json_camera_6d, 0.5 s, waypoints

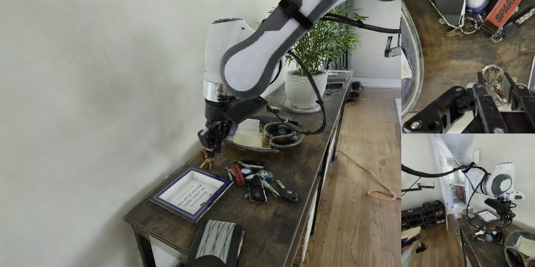R 41 52 678, -4 86 51, -65 36 -67, 26. Camera 396, -8 -90 -43
{"arm": {"position": [0.041, 0.052, 0.678], "rotation": [0.762, 0.357, -0.541, -0.646, 0.361, -0.672], "gripper": 0.026}}

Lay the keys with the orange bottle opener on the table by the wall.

{"arm": {"position": [0.041, 0.078, 0.718], "rotation": [0.769, 0.369, -0.522, -0.637, 0.373, -0.675], "gripper": 0.005}}
